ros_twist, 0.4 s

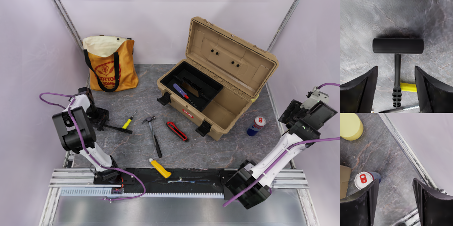R 199 -476 250, 69 -42 -59, -52 -86 -1, 56. L 273 403 41, 2 12 -99, 96 -29 -1, 56. Camera -166 9 954, 49 3 -87, 1 -100 -3

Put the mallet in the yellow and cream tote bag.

right_twist: {linear: {x: 0.000, y: 0.000, z: 0.000}, angular: {x: 0.00, y: 0.00, z: 0.00}}
right_gripper: {position: 0.057}
left_twist: {linear: {x: 0.000, y: 0.000, z: -0.023}, angular: {x: 0.00, y: 0.00, z: 0.00}}
left_gripper: {position: 0.056}
